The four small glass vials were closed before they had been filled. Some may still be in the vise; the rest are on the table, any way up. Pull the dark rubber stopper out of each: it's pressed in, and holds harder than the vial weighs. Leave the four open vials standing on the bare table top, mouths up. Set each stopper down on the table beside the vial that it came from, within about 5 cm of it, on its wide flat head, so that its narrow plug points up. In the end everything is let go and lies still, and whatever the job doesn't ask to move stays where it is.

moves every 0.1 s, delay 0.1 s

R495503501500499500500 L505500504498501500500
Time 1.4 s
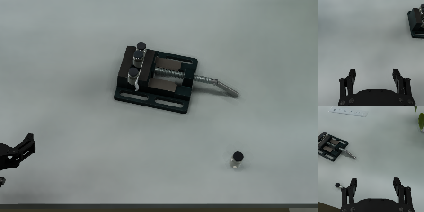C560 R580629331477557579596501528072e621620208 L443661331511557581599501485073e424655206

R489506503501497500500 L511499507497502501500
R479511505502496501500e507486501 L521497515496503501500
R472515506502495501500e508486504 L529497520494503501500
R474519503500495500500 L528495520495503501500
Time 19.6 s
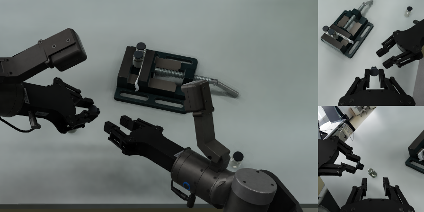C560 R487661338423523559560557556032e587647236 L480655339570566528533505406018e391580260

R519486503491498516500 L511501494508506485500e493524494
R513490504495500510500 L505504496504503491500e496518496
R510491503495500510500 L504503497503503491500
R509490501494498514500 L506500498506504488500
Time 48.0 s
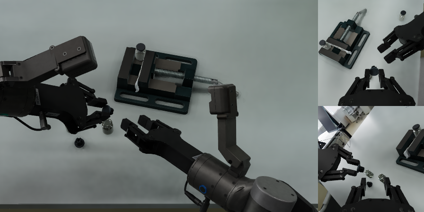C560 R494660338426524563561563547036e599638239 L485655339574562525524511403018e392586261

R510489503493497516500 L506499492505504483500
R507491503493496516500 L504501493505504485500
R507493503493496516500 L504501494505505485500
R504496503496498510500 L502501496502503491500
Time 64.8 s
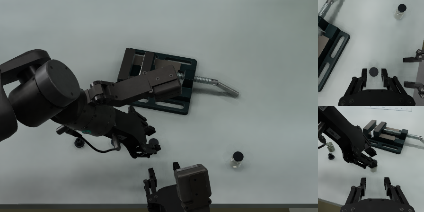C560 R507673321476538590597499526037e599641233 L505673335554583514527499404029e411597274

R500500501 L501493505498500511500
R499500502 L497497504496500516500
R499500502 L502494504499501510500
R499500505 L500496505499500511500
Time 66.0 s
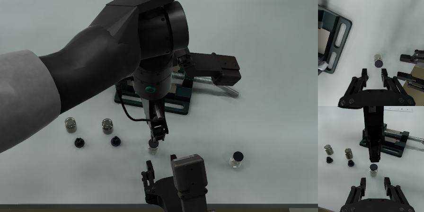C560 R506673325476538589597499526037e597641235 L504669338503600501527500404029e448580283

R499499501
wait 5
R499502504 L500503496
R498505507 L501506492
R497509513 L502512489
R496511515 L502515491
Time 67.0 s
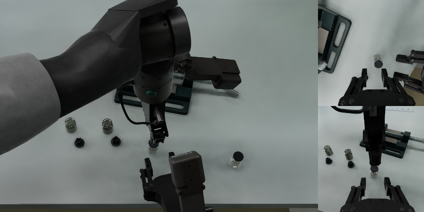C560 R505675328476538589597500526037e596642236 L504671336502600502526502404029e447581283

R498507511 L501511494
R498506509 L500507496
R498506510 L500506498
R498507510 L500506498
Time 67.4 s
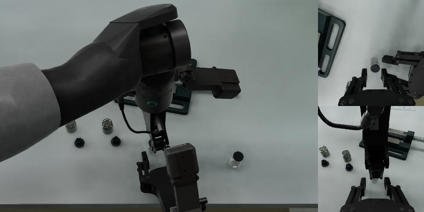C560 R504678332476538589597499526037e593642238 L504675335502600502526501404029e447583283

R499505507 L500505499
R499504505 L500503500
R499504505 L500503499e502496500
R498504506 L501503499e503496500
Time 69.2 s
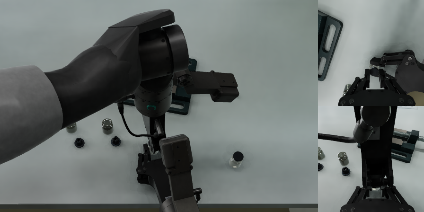C560 R503681336476538590597499526020e590643240 L505676335503600501526500404018e448582283

R500501500 L500491500
L500486500
L500482500
R500501500500500500518 L499478500501500497500
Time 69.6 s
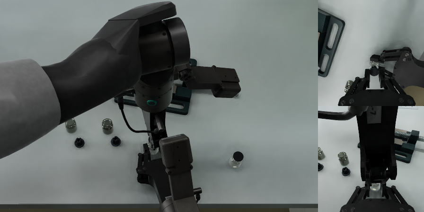C560 R503681337476538590597499526020e590643240 L505671335502600501526500404018e445580283

R500501500500500500518 L499476500502501494500
R500498498500500500515 L497478501504502489500
R500495495 L497480500505503485500e455491495
R503488492499499503500 L495486499505503484500e453496493
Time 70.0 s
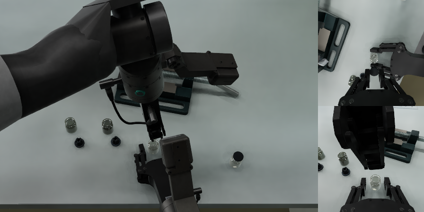C560 R503680336476538590597499526036e592642239 L504663335517598505524501403018e434577281

R506483489497497506500 L494490500506503485500
R510476491496495512500 L496494498505502485500
R512473492495495516500 L497497496504503484500
R514476496495495517496 L498498497504503484500
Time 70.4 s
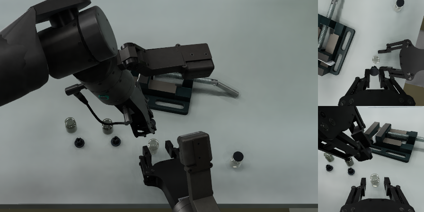C560 R506672332465539585594516531036e599638236 L503659335539591513520505402018e417578277

R512479498495494517500 L496498498505502485500
R513483502495494517500 L498498498505503484500
R512485504495495517500 L499499498505503484500
R512487506495495516500 L498500499504502485500
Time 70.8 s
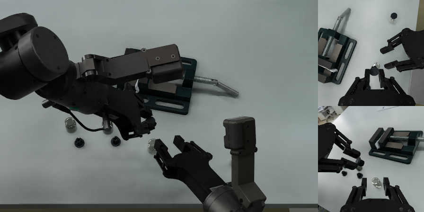C560 R509665332447535578583542537033e608633232 L503657335559579518518509402018e406584272

R511488507495495516500 L499499498504502485500
R511488509495495517500e505497494 L500499499505503484500
R510489509494494516500 L501500499505503484500
R510491509494495516500 L500501499504502485500
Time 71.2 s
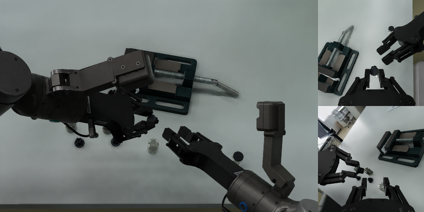C560 R511660334433526569566564539033e611630230 L504655335576561521515514402018e399591267

R509490510495495516500 L500501500504502485500e492524490
R507491509494495517500 L500502500504502485500e495526491
R505491509494495517500 L501502500504502484500
R503492508495495516500 L500502501504502485500
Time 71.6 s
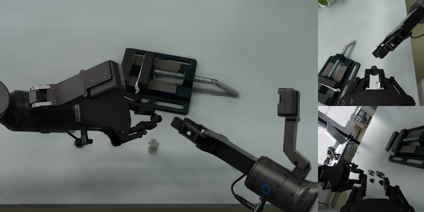C560 R513656336423516562547580538033e611630231 L505654335587544521515517403018e397598264

R502493508495495516500 L500503501504502486500
R502496506497497510500 L501503500502501491500
R501497505497497510500 L502503499502501490500
R498494503495495515500 L502499499504503486500
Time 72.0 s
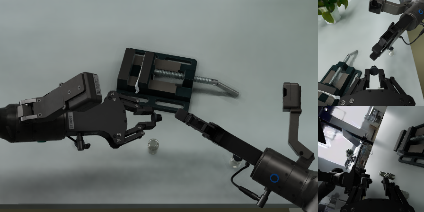C560 R513653338417503555526590534033e607633234 L505653336595524521516521404018e399606263

R499496504494494517500 L501504499504503485500
R499497504494494517500 L501504501505502485500
R499499504495496514500 L501503500504502487500
R499500503496496511500 L501504500503501490500
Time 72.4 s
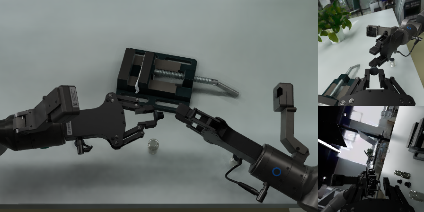C560 R512651339413487548501596527033e602636237 L505653335598502517516525405018e403614263

R500500502498498506500 L501503501501500495500
R501500502e495504499 L501503500
hold
hold
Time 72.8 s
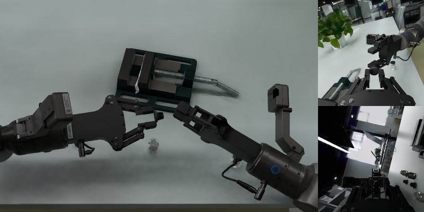C560 R512651339413483547496597526033e600638238 L505653336598498517517526405018e406617264

hold
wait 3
R494501499
R488502498
R484502497
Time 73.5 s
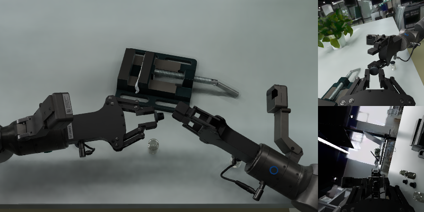C560 R510652339413484547496597526033e599639238 L505653336598498517517526405018e406617263

R483502496
R487501497
R492501498
R497501499500500500475
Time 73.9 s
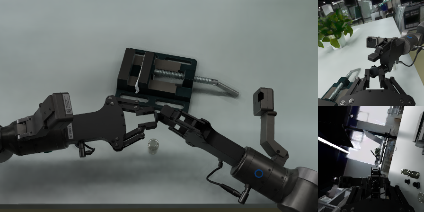C560 R505652338413484547496597526033e597640238 L505653336598498517517526405018e406617263

R498500500500500500475
R499500500500500500484
hold
L500500500500500500514
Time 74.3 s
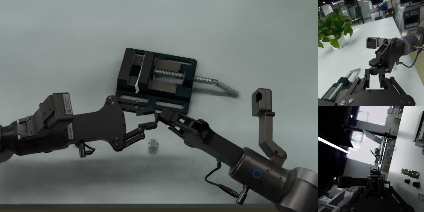C560 R505652338413484547496597525011e597640238 L505653336598497517517526405018e406617263

L500500500500500500512
R501499500 L497500499500500500508
R502500500 L495500499
R504502500501500497500 L487502497499499500500
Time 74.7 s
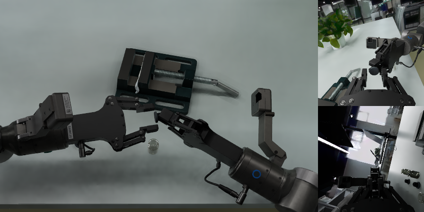C560 R505652338413483547495597526011e597640238 L505654336598498517517525405029e405617263

R505504499501499493500 L482503495499498501500
R505508498503499486500 L477507493497495502500
R503510496505498482500 L476510491495493503500
R502512495506498481500 L479512489494492503508
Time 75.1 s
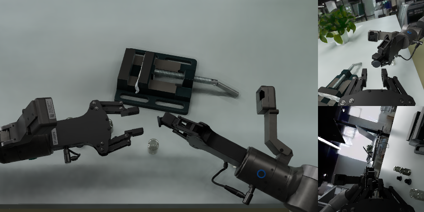C560 R506656337411494545509595528011e600637238 L498655334597500523522523405029e400616259

R501512495505498481500 L483511490495492503508
R500512495505498480500 L487511490495493503506
R499511495506498480500 L488511491494493503500
R498511494506498481500e506494499 L490510491494493503500
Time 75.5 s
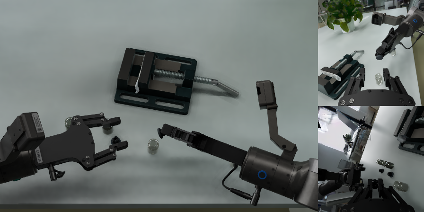C560 R506662335411516543534587536011e605633238 L491660331594506534532517407036e392613253

R499511494505498481500e505496499 L491508492495492504500
R499510495505499481500 L493507493495492504500
R500510496505499481500 L494505493495493503500e490498486
R499509495505498481500 L496504494496494502500e492499488
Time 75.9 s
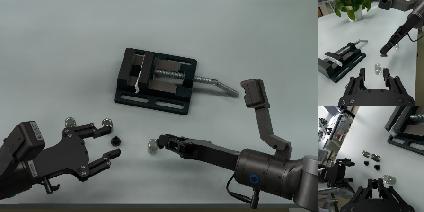C560 R506668332419540544558569544011e607631239 L487664329588515545543511411036e387610247

R499509495505497481500 L496502496497495501500
R499507496505497481500 L498501497498497501500
R499506497505498481500 L498502498
R498506497506498481500 L499501498
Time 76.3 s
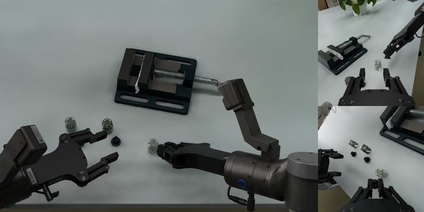C560 R506673330432558545573547550011e606629242 L486664328586517549548509413036e385610245

R498506496506498481500
R498508497505498481500
R498508498505498481500
R498505499503498489500
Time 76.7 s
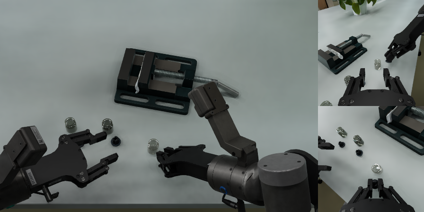C560 R506677329449571549581521555011e604629246 L486665328586518549548509413036e385610245

R498504500503498491500
R502506501503499489500
R500506500503499489500
R499503500502499492500
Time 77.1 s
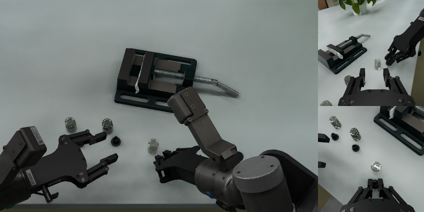C560 R506679329458575551582507557011e601630249 L486665327586518549548509413036e385610244

R499504500502499494500
R500505501502500494500
R501504500501500496500
R500502501
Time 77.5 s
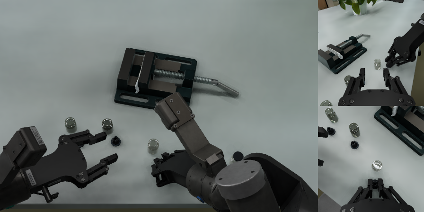C560 R506681328463577552582500558011e599630250 L486665327586518549548509413036e385610244

R502501502500500500519
R502501502500500500519
R502500502500500500514
R502500502
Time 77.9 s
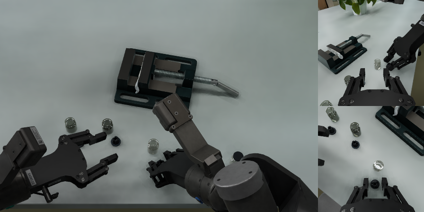C560 R506681328463577552581500558028e598630251 L486665327586518549548509413036e385610244

R502500501
hold
hold
hold
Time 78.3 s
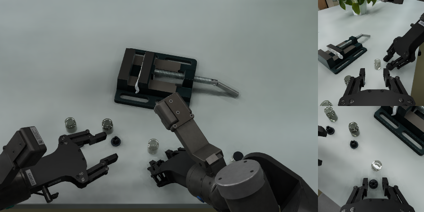C560 R506681329463577552581500558029e599630251 L486665327586518549548509413036e385610244

hold
R500497500
R501494499
R502488498
R502483497
R507481499499499498500 L506501499499498501500
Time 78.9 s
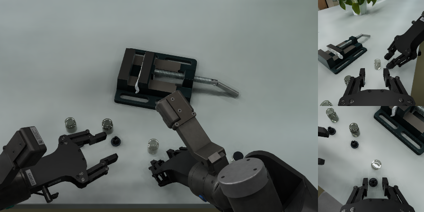C560 R507679328463577551582500558029e599629251 L486665327586518549548509413036e385610244

R513481500497498496500 L511501498498496501500
R524483504495496494500e513473512 L522502494497494501500
R531485505494495493500e517465514 L531503493496493501500
R533488508495496492500 L532502490496495500500
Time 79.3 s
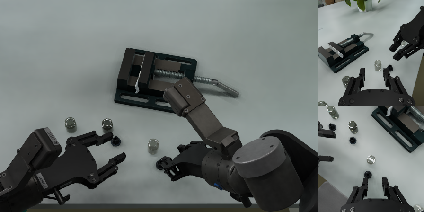C560 R516672328467584543578499562029e603622254 L493666327580522556556507418036e386611246

R531491506493495492500 L533503491497495501500
R533493505491494492500 L536505492496493502500
R527494507494496493500e507468511 L532502491497495500500
R525496506494496493500e506458514 L531502491497495500500e516519506
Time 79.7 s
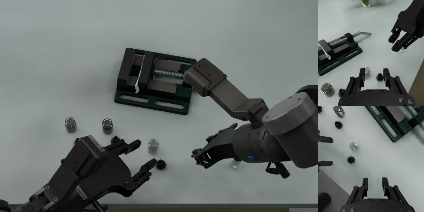C560 R526669330472590533573498568029e606611258 L503667326574525562563505422036e391615249

R525498503492494491500 L533506494496493502500e522523508
R525497507495496492500 L532503493497495500500
R520498505494496492500 L531503494497494500500
R519500502492495491500e489458517 L533506495496492501500
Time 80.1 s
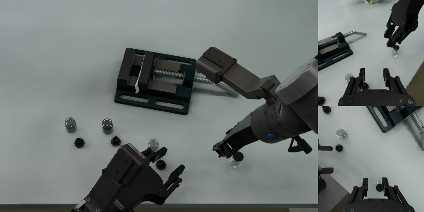C560 R535668330480596520567499574029e606594264 L515670324566530569571503430036e400623253

R518498505494495492500 L532504493497495500500
R515500504495496493500 L528504495497495501500
R510502502494496493500 L524505498497494501500
R507501501495496494500e482474512 L526503496498496500500
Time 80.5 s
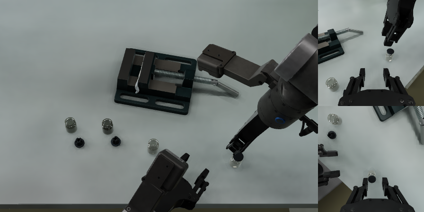C560 R540668332488599512562498578029e602584268 L525672323560534572577501436036e409629256

R507500502496497495500e484473510 L520504497498496501500
R507500502498499496500 L512502498e514511498
R505501502498499497500 L511501499499498500500e511510497
R503502500498498497500e488484505 L509503500
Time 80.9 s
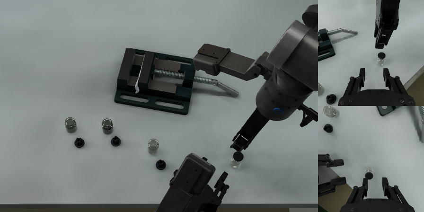C560 R542668332493600506559499580029e596575272 L532673322556536575580501440036e417634257

R502501501498498497500e486481505 L511502499499498500500
R504500501499499497500 L508502500
R503501500498499498500 L509501499498498500500
R501501499498499498500e487486504 L508501499
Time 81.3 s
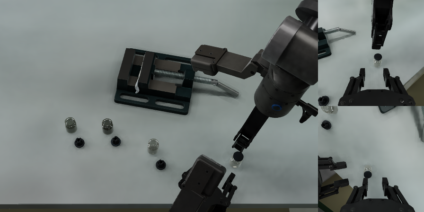C560 R543669332496600503558500582029e592571274 L535674321554537576581500442036e421636257

R502501501499499498500e485484504 L509501499499499500500
R504500502 L505501500
R503501500 L502501500
hold
